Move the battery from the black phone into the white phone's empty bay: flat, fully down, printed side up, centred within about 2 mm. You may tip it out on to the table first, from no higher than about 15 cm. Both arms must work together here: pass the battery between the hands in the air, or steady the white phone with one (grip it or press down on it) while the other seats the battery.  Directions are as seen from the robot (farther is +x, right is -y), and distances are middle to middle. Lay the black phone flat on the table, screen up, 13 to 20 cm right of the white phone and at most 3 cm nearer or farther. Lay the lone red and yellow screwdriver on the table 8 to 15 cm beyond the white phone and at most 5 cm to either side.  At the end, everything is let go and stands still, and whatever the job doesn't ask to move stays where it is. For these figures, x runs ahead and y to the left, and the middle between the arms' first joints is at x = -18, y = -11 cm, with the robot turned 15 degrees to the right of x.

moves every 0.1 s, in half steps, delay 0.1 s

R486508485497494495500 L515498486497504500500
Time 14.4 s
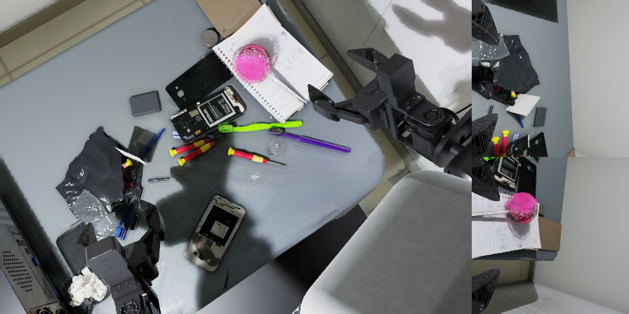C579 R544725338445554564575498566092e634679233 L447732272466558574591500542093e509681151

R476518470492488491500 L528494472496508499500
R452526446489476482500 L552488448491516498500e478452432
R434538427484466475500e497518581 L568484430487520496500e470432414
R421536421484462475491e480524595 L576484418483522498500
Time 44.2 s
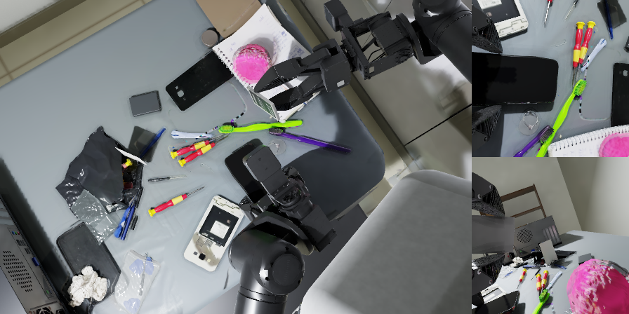C579 R513721318409514461526593474053e609674300 L517757285476591535580498560074e504693185

R503502497 L502516504
L500506503
hold
hold
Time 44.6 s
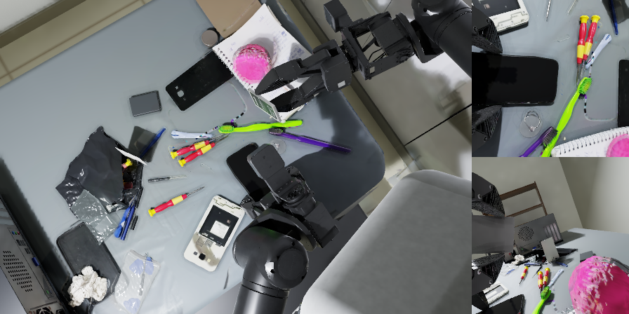C579 R513722318410516460527593475053e610673301 L517762286474590534581501559074e501693187

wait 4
L500502500500500500514
L500502497500500500514
L500500497500500500512
L500498500501500499506
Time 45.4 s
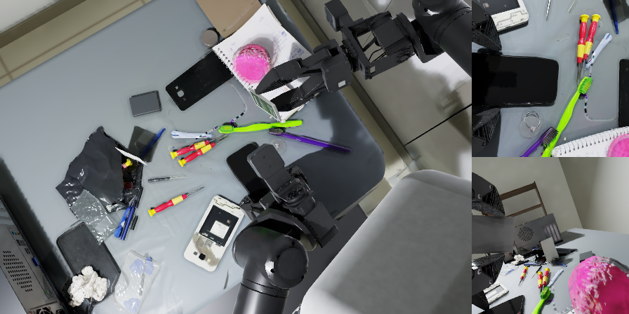C579 R513722318410516460527593475053e611673301 L517762286474590534581501559083e501693188

hold
hold
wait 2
L497486503
L496474507
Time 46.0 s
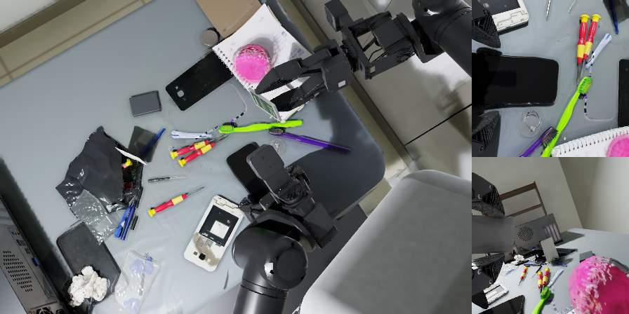C579 R513722318410516460527593475053e611673301 L517762286475591534581500559087e501693187

L488454513509496487500
L484436521517490475500
L474434520522486466500e454494461
L479436521526484459500e449492455
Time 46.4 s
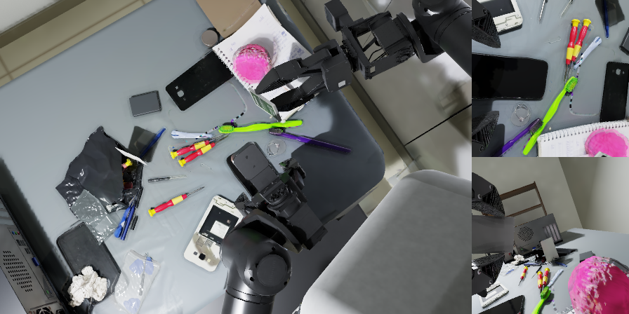C579 R513722318410516460527593475053e611673301 L516752289486590541577484562087e498693184

L478446518528484460500
L488452519527482457500
L495460517526482456494
L495462517527482457494
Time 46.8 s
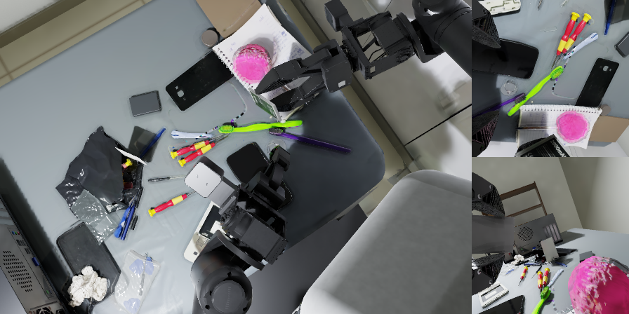C579 R513722318410516460527593475053e611673301 L515741293506583556562453563087e492691175

L498464517526482456492e492486455
L497466516526484456495e493486459
L497466519526484459495
L497470516525482458500
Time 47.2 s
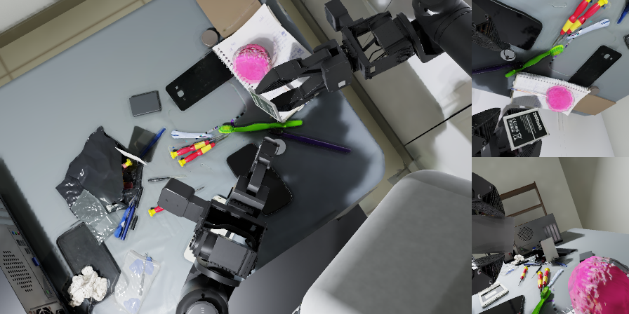C579 R513722318410516460527593475053e611673301 L516732298523564573534424555079e491688166

L501468517524482455495
L499470516524484455500
L500470518524484455500e509498492
L500470518525484458500
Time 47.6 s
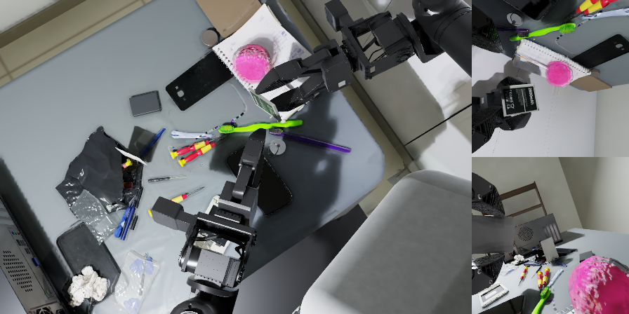C579 R513722318410516460527593475053e611673301 L516722303531535588496408538074e495687161

L502480513518488468500
L505488510511492475500
L502496504505496488500
L501502501e489500501
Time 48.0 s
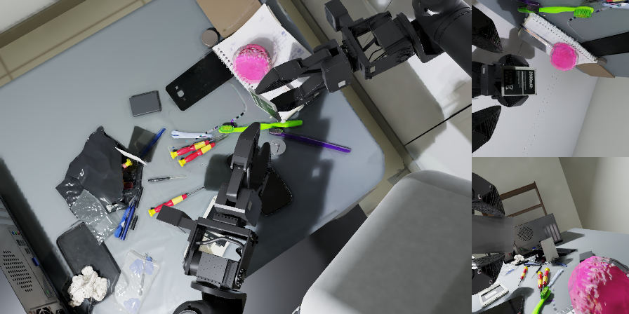C579 R513722318410516460527593475053e611673301 L516717305529518594474407526074e497687161

Le487500499
hold
L501496501
hold
